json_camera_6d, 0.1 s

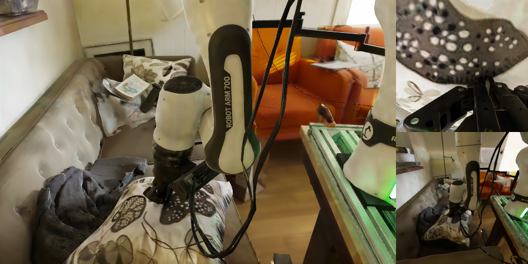R -89 182 688, -18 79 59, -64 37 -68, 6. Camera 736, 0 -87 -49
{"arm": {"position": [-0.089, 0.182, 0.688], "rotation": [0.749, 0.500, -0.435, -0.637, 0.366, -0.678], "gripper": 0.006}}

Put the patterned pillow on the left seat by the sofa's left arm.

{"arm": {"position": [-0.085, 0.181, 0.692], "rotation": [0.751, 0.494, -0.438, -0.638, 0.371, -0.675], "gripper": 0.046}}
